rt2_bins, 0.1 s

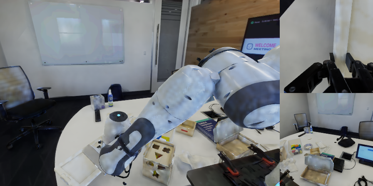R 389 625 90, 25 21 -95, 73 60 33, 28. Camera -148 615 679, 89 -28 -36, -30 -96 2

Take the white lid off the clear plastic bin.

0 128 128 123 128 128 128 255
